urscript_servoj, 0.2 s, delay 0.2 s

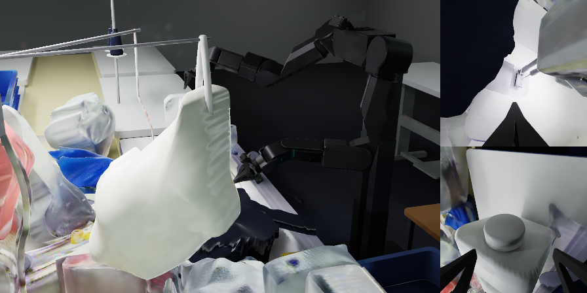R joints -46 41 -6 -52 -53 -57 84, 506 -578 233, 47 22 -85, -87 -6 -49, 92. L joints 12 2 -26 79 36 32 -24, 496 45 42, 79 -17 -59, 16 -87 46, 0. Camera 1052 1840 859, -25 -91 -34, -96 27 0
servoj([-0.7989, 0.7129, -0.1109, -0.9057, -0.9233, -0.9909, 1.4693]) # right
rq_move(21) # right
servoj([0.2013, 0.0345, -0.4551, 1.3837, 0.6230, 0.5662, -0.4127]) # left
rq_move(255) # left

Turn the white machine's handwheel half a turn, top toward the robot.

servoj([-0.8826, 0.7201, 0.0079, -0.8024, -1.0496, -1.0270, 1.3982]) # right
rq_move(22) # right
servoj([0.2081, 0.0250, -0.4802, 1.3845, 0.6625, 0.5871, -0.3863]) # left
